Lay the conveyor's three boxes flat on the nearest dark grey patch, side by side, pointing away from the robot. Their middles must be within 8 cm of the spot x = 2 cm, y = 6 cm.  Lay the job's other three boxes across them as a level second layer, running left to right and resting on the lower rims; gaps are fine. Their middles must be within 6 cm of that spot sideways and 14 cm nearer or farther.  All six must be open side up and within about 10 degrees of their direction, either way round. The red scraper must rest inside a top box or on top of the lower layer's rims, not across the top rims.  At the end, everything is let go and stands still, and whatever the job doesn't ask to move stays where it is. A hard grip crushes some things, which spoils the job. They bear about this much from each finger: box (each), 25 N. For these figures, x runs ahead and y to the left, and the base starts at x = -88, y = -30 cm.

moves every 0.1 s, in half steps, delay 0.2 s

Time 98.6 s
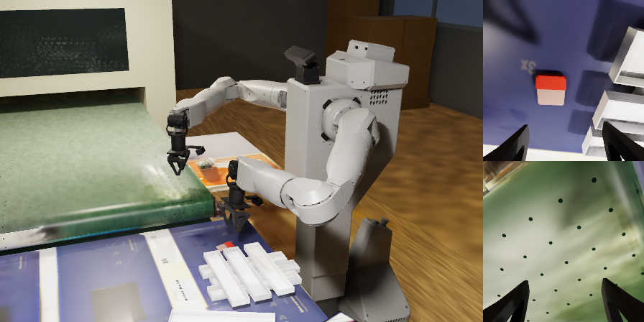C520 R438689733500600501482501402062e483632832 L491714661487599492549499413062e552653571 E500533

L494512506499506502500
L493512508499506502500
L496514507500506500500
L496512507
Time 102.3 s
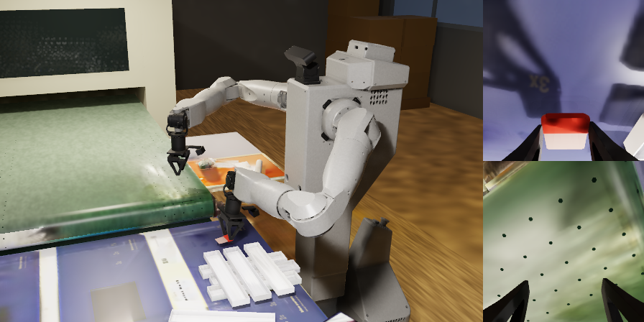C520 R438689733500600501482501402062e483632832 L488725665485599492545499410039e551664576 E500533

hold
hold
L500480500
L500460500
L501446490502492501500
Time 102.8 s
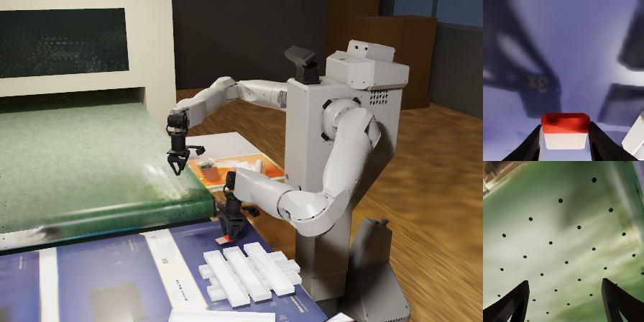C520 R438689733500600501482501402062e483632832 L489725664487599491545498411039e551663575 E500533

L496436480502484501500
L501456463503472497500e510456476
L506476456504466495500e519458474
L504484449504462495500
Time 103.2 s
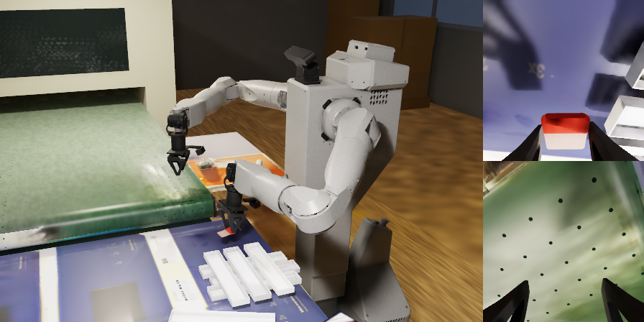C520 R438689733500600501482501402062e483632832 L490715662490599492554499416039e553659573 E500533

L506490449504462495500
L511498453506464495500
L513502452506464494500e537476476
L511502451506462494500e537472476
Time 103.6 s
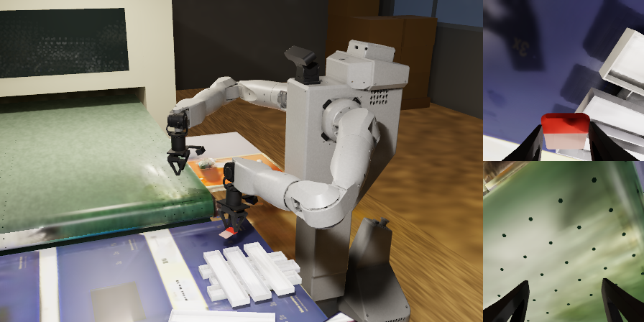C520 R438689733500600501482501402062e483632832 L492713653495600493574499432039e558654568 E500533

L506496449506462495500
L501490450506462500500
L505496451507462498500
L509500451508462496500
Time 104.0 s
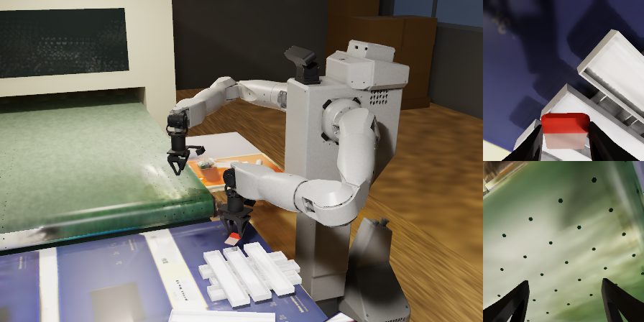C520 R438689733500600501482501402062e483632832 L494713645500600498589499454039e566651564 E500533

L511504451508462496500
L511502451507462498500
L511500451507462498500
L511500451509462499500
